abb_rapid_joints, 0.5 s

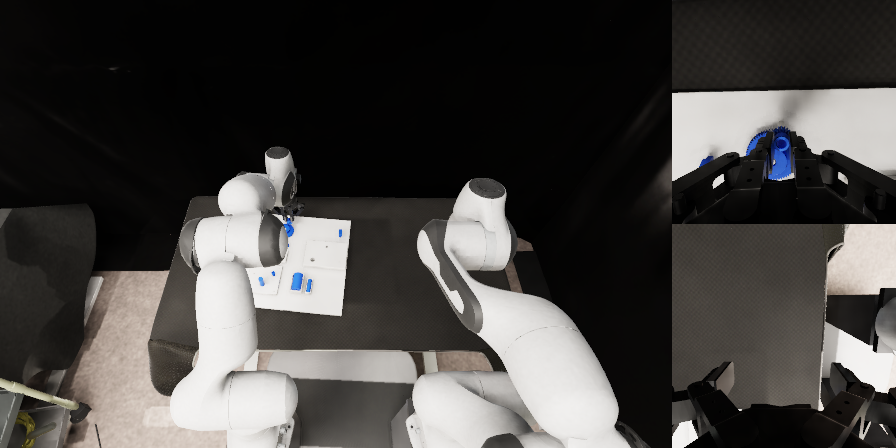R joints -1 -41 0 -154 0 111 45, 320 -251 308, -3 1 -100, -100 1 3, 85. L joints 2 41 -5 -96 5 135 -45, 676 215 58, -1 0 -100, -10 -99 0, 14. Camera -154 41 1202, 57 0 -82, 0 -100 0
T_ROB_R: MoveAbsJ [-0.7,-41.2,0.0,-154.3,0.4,111.3,45.0], vmax, fine, tool0;
T_ROB_R: g_MoveTo 84.9;
T_ROB_L: MoveAbsJ [1.9,40.6,-5.4,-95.8,4.7,135.5,-44.7], vmax, fine, tool0;
T_ROB_L: g_MoveTo 13.9;

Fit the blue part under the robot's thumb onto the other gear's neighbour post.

T_ROB_L: MoveAbsJ [1.8,41.5,-5.3,-94.8,4.9,136.0,-44.8], vmax, fine, tool0;
T_ROB_L: g_MoveTo 0.2;
